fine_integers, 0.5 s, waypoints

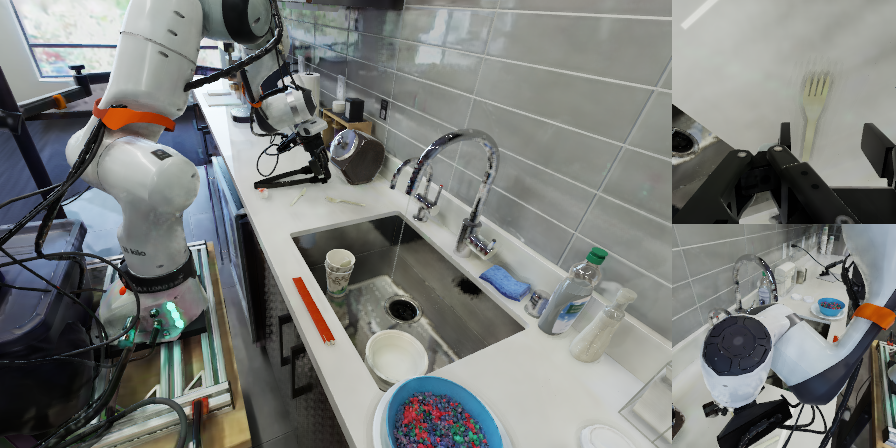R 510 386 260, 32 -23 -92, 56 83 -1, 56. Camera 105 -601 774, 35 76 -55, 92 -39 5
50982,38572,26024,8106,26327,-1765,5596

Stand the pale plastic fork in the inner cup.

51497,38897,23783,8429,25864,-1849,5548
